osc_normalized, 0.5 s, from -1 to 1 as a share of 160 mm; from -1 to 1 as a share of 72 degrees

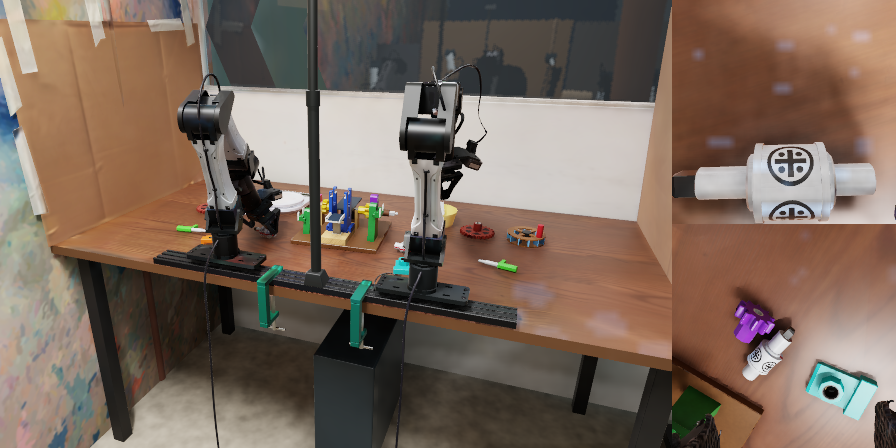R 234 -238 206, 24 2 -97, -82 -54 -22, 59. L 227 266 34, 39 -14 -91, -31 -95 1, 93. Camera -982 -405 575, 88 32 -36, 34 -94 0

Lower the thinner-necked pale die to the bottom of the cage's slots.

[0.000, 0.000, 0.000, 0.000, 0.000, 0.000, -0.27, 0.045, 0.000, -0.046, 0.006, -0.006, 0.000, -1.00]
